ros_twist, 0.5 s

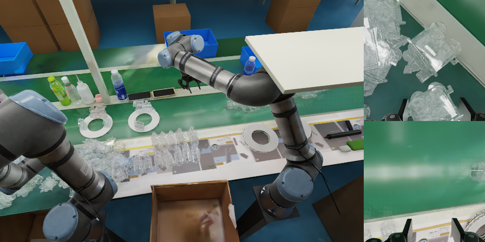R 610 -161 205, -24 -34 -91, 9 -94 33, 52. L 369 629 21, 15 15 -98, 72 -69 0, 66. Camera -221 47 960, 63 -10 -77, -16 -99 0

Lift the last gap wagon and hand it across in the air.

right_twist: {linear: {x: 0.000, y: 0.000, z: 0.000}, angular: {x: 0.00, y: 0.00, z: 0.00}}
right_gripper: {position: 0.052}
left_twist: {linear: {x: 0.001, y: 0.000, z: 0.062}, angular: {x: 0.00, y: 0.00, z: 0.00}}
left_gripper: {position: 0.026}
